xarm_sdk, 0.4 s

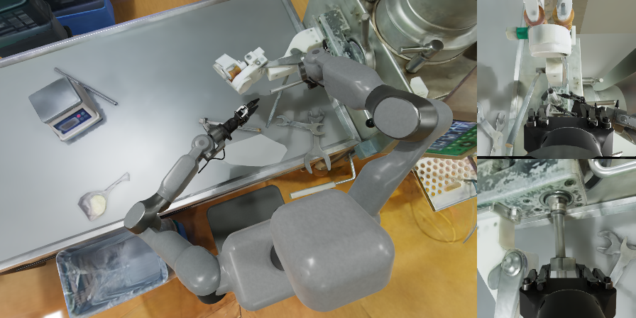R 588 -407 267, 35 -31 -88, -93 0 -36, 46. L 540 -146 293, 38 -92 2, -1 2 100, 62. Camera 115 85 1212, 24 -8 -97, -33 -94 0
right.set_servo_cartesian([587.9, -407.0, 266.8, -157.6, -16.9, -96.8])
right.set_gripper_position(438)
left.set_servo_cartesian([539.9, -146.3, 292.6, 88.8, -0.1, 22.6])
left.set_gripper_position(588)

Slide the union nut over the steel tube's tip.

right.set_servo_cartesian([591.0, -432.7, 270.8, -158.9, -17.2, -96.6])
right.set_gripper_position(252)
left.set_servo_cartesian([518.2, -128.1, 289.4, 89.8, 0.2, 21.9])
left.set_gripper_position(599)
